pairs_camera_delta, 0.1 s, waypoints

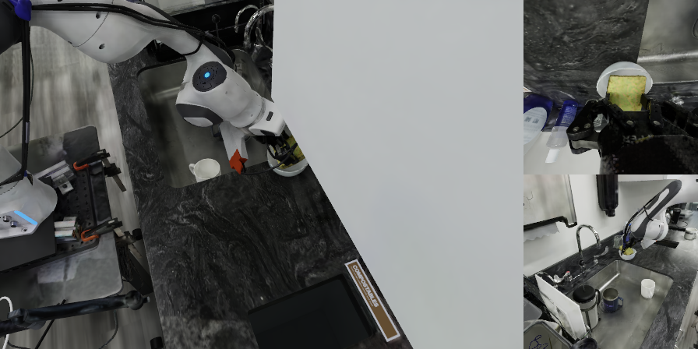R 78 -64 932, 52 36 78, -25 -80 54, 68. Camera 800, 0 -56 -83

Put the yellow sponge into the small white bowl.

position x=+4 y=+6 z=+7 rotation rx=-0.3 ry=+0.1 rz=-1.0 grip=-41
